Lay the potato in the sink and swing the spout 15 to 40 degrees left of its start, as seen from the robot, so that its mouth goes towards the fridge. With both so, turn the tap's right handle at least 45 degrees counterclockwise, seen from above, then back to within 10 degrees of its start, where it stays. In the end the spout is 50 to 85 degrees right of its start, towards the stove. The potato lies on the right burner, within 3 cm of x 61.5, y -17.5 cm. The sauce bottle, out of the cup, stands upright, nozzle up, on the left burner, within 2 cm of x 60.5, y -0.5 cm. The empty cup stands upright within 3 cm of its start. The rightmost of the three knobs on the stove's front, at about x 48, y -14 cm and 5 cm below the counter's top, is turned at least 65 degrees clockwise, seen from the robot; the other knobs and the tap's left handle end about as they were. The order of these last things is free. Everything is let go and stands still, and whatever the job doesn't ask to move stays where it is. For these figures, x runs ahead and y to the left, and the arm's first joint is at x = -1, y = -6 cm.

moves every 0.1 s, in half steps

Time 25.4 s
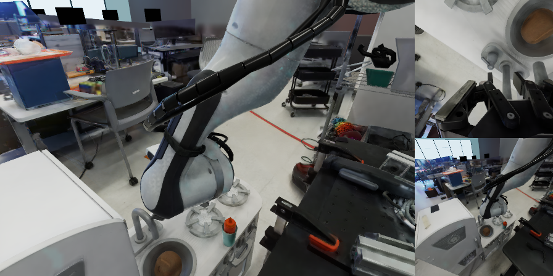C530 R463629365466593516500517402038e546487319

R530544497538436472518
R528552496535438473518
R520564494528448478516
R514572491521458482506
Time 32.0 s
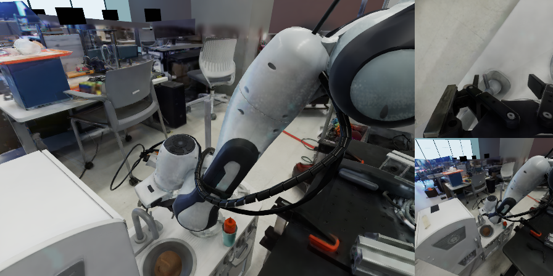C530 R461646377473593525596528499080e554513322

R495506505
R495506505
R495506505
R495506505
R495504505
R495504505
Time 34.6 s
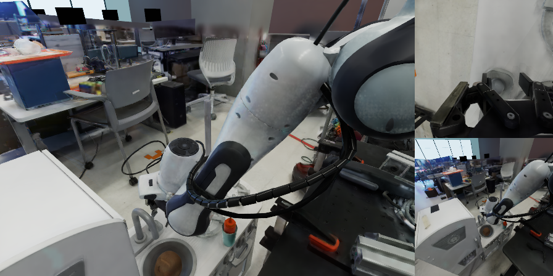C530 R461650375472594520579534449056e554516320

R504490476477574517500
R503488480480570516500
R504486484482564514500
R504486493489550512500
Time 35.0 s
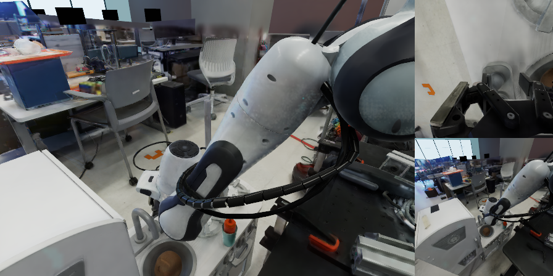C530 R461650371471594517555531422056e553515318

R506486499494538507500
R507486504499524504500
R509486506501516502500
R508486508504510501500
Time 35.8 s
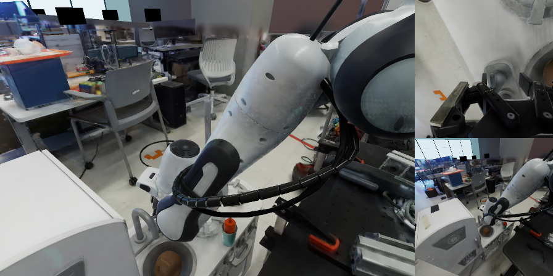C530 R460648371470594519543531415056e551513317

R510488500
R511482497
R511474498
R515450497496504499500
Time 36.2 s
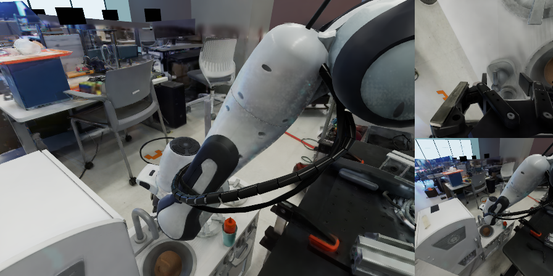C530 R461645372470593520542532415056e550508317

R519428496493508502500
R529390491483520510500
R537360482475530517500
R540350471467540519531
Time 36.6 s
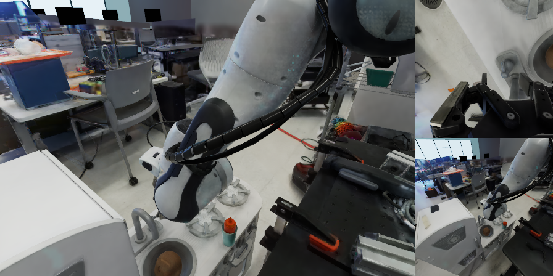C530 R461631374465592520528530409057e548493321

R540350460465546518531
R526386443463554518529
R513424429461562515519
R498470423464564512510
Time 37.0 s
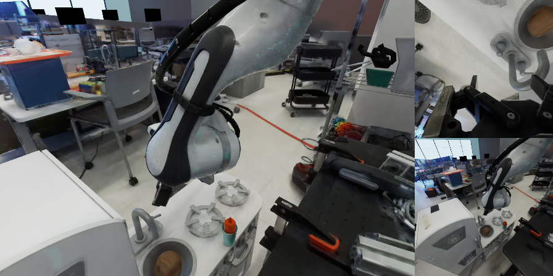C530 R464614368461591514498514401087e550474326

R484502428467562510500
R482514448477550509500
R479516466484536506500
R483514486491522504500
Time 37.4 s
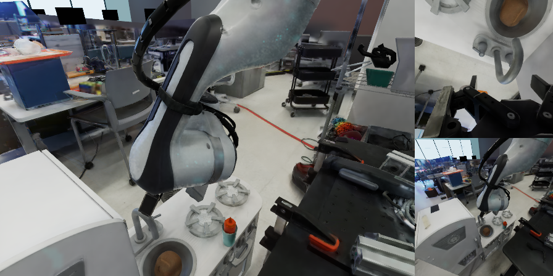C530 R462614359461591512474502404087e547472322

R487514501495512503500
R489512510500506502500
R489512512
R489512510
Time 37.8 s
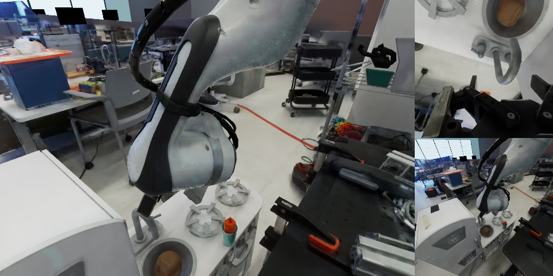C530 R462614359462591512470501405087e547472321

R488512507
R486512505
R486512505
R489510503
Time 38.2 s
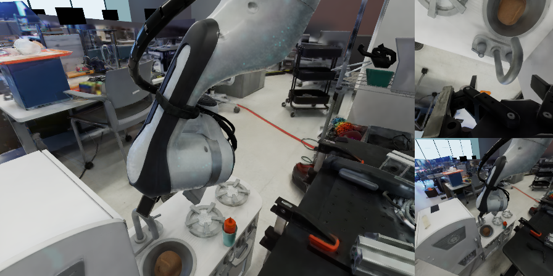C530 R461615359461591513470501405087e547473321

R493506502
R496502501
hold
hold
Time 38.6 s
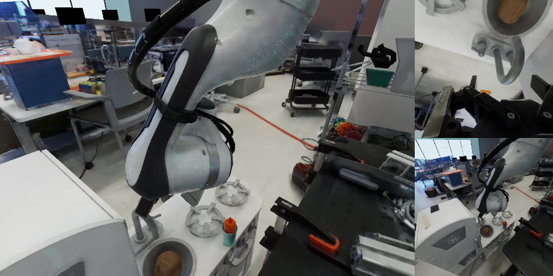C530 R460616359461591513470501405087e547475321

hold
R504498499
R504498499
R504498499
R504498499
R502498499
R503498497
R503498497
R503498497
R503498497
R503498497
R503498497
R500504498
R498508500
R490522500
R483536504
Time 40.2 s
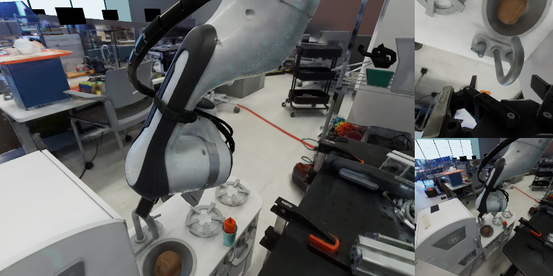C530 R461617359461591512470500405087e546476320

R471552508
R460568511
R470566522503498503500
R482558531505496503500
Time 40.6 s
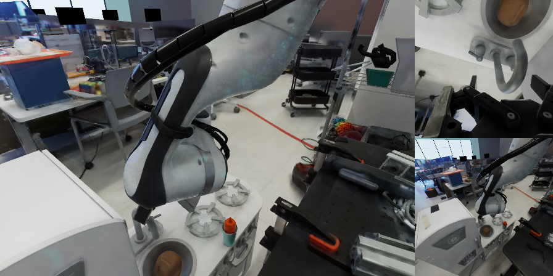C530 R459623359462592512470500404087e546481319

R501540548505490503500
R513524565508486502500
R513512581510482502500
R510506589508480502500
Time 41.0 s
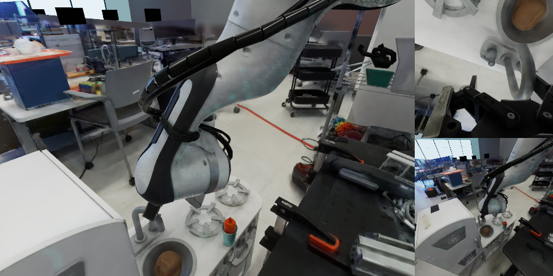C530 R462626367463592513475504403087e547485323

R494506585508480502500
R481506580508480502500
R470508567507482504500
R466512556507482504500
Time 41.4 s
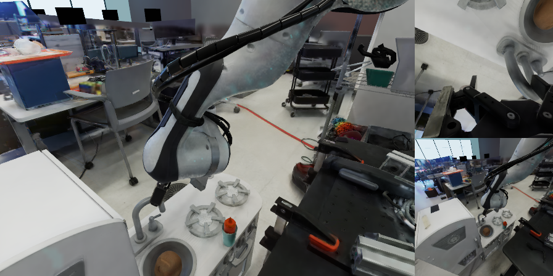C530 R462624378462592512481505402087e550486328

R469516542506486501500
R476516533506488501500
R487522513504494501500
R496528493500496498500
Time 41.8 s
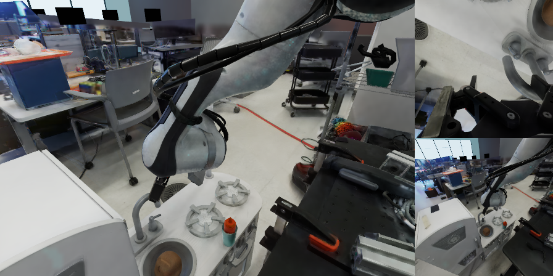C530 R460625381462592511484506401087e550489328

R514544452492502492500
R528558418485508486500
R545570383480516481500
R556578361477522478500
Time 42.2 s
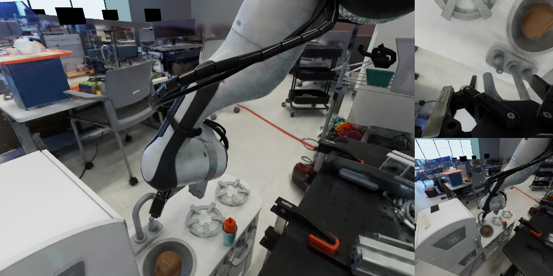C530 R464632368468595504480498402087e549490324

R557578366478520478500
R553578381480518479500
R543574416487512487500
R532572444492508492500
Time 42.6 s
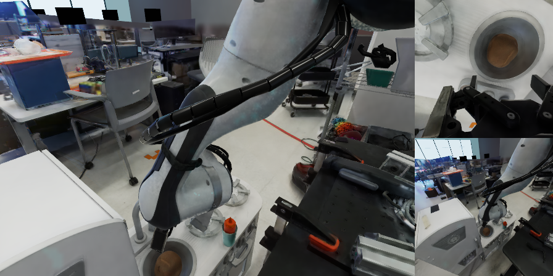C530 R471643349478597497472491404087e545491317

R520566468497506495500
R511560480
R498548491
R490538498
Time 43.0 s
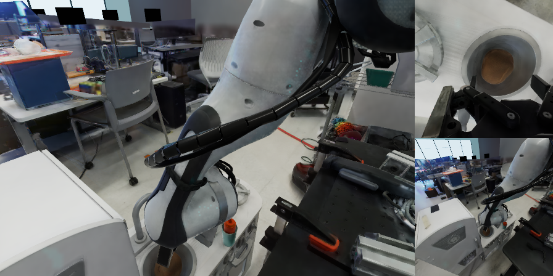C530 R475649345481598495471490405087e545495316

R487528503
R486520505
R488516507
R490514506
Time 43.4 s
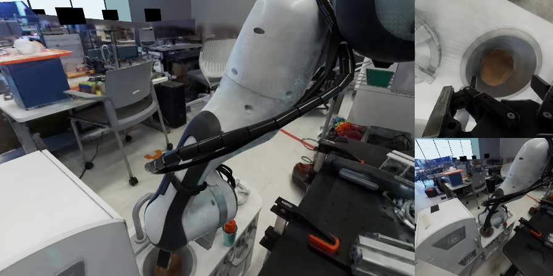C530 R474650344480598495470490405087e545497315

R490514506
R490514506
R493514504
R495512503
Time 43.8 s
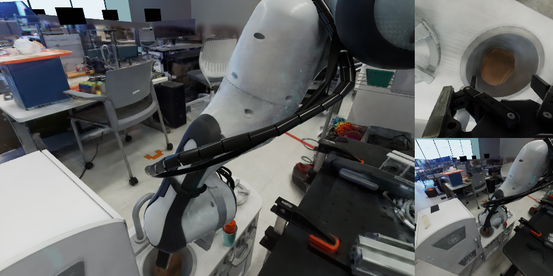C530 R474652345480598496470490405087e546499315

R497508503
R497502503
R497498503
R500496502
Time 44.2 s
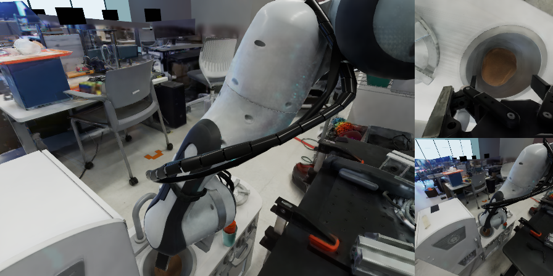C530 R473653345479598496470490405087e546500315

hold
hold
hold
hold
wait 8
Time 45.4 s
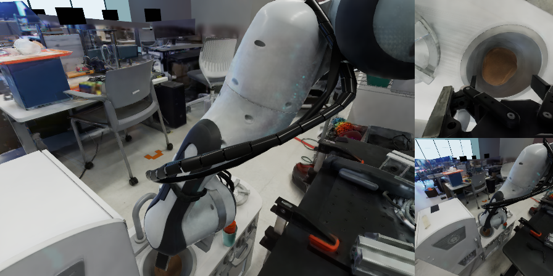C530 R473653345479598497470490405087e546500315

hold
R500496498
R499496498
R499496498
R499496498
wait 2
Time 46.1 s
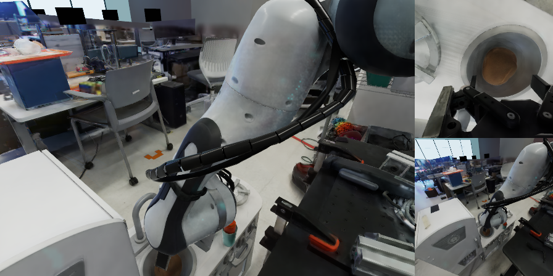C530 R473652345479598497470491405087e546500315

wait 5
R498508500
R498514500
R494532501
R492552500
R488568499
R483582502
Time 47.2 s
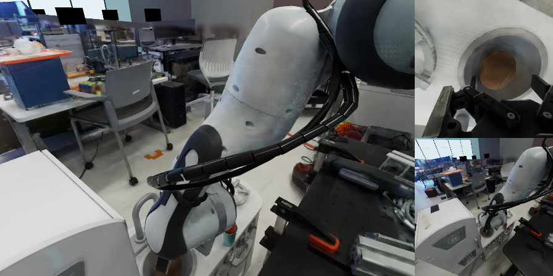C530 R474656344480598496469490405087e546503314

R483574504
R482564508
R482546508
R484532508
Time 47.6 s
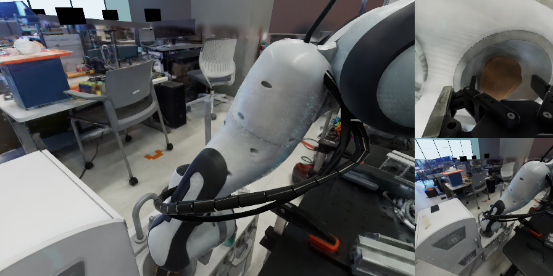C530 R473662344479598496469490406087e549512312

R486522507
R490516508
R492516506
R494516507
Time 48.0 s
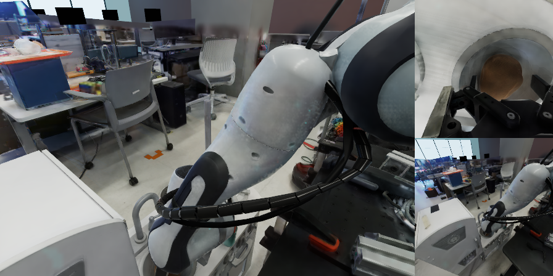C530 R473664344480598496469490405087e549514312

R492512508
R487506509
R482498506501498504460
R487498503500500502460
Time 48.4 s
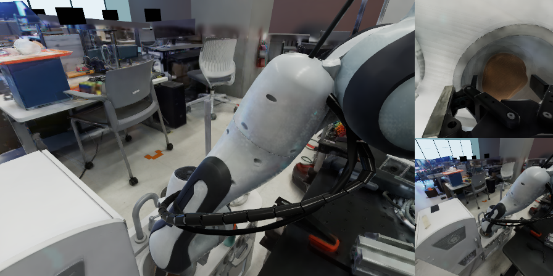C530 R471664345479598497470490405080e550516311

R499502498500500500460
R511508497498500500460
R515512495498500500460
R515512495498500500460
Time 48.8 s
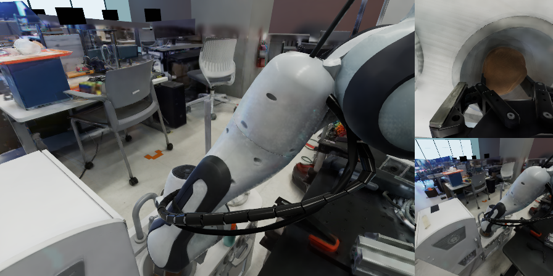C530 R470664345479598497470490405059e551517311

R515500495498500500460
R517490496498500500460
R521456497
R527426498
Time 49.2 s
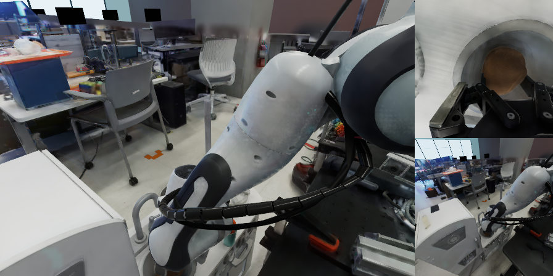C530 R471664345478598496469489406059e550515313

R535386500
R534350502
R539330516500498498490
R545320527500500498490
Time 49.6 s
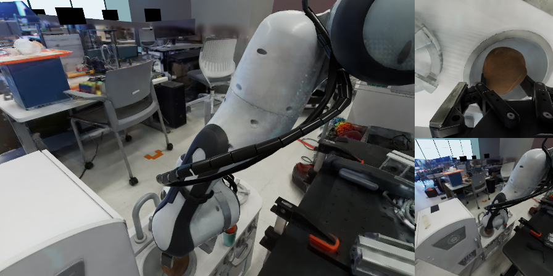C530 R476653347479598496468490406059e548501318

R566342557497508497490
R585366582495512495490
R604400616495518495490
R612426634493522494490
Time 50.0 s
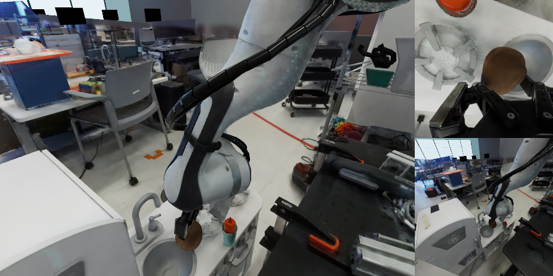C530 R487641360482598496461489409059e550486327

R613442646491522494490
R608448651491520494490
R598448655493518496490
R585448658495516497490
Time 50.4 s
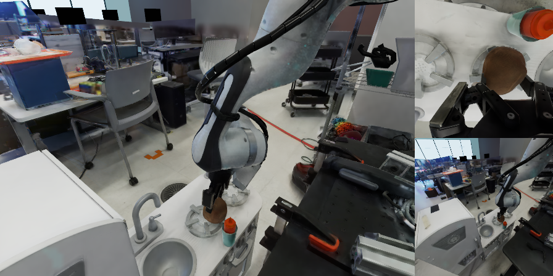C530 R507641383487599493449487415059e558483339

R576450662496516499490
R571454665496514499490
R557464649498512501490
R546476634498510501490
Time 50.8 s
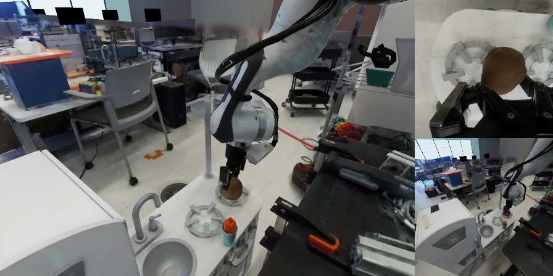C530 R523638405489599491441486421059e566485347

R518494595
R497506563
R479506536
R471500526505496503490
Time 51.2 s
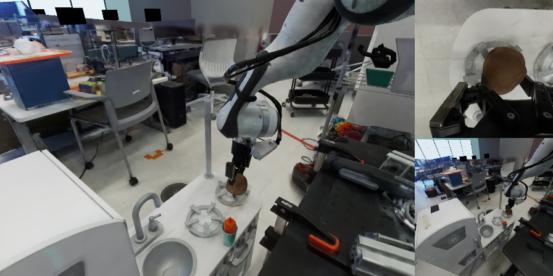C530 R527642411489599489439485422058e570490350

R470488524505496503490
R471476526505498503490
R473470526505498503490
R475468525
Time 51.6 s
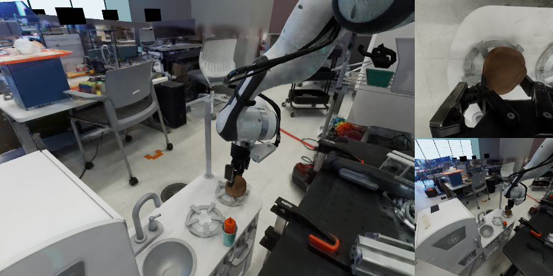C530 R527644412489599490439485422058e570493349

R476468523
R476468523
R481472520
R489476512
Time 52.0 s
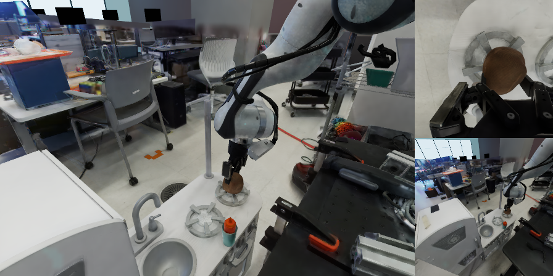C530 R524642414488599492440486421058e570493349

R497484503
R500488498
R503492497
R505496495
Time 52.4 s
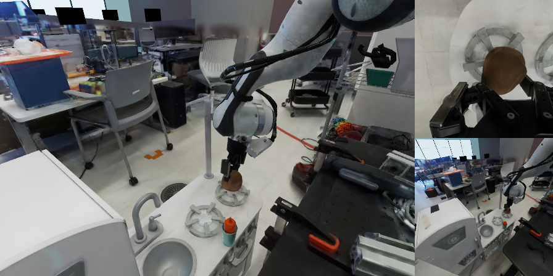C530 R523640415488599492440486421058e570492349

R506498493
R504498493
R503498495
R501498496
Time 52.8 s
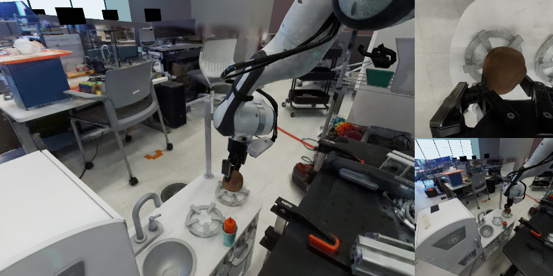C530 R524640415488599491440486421058e570492349

hold
hold
hold
hold
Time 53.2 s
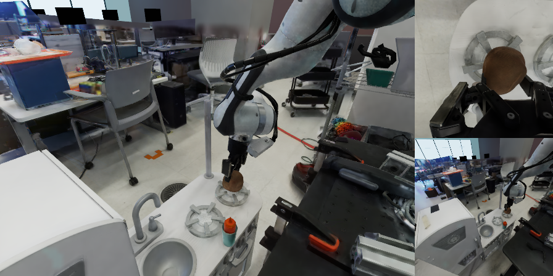C530 R524640414488599491440486422058e569491349

R498504501
R500508502
R500516502
R500526502
R499530504
R497536503
R494532507
R491526510
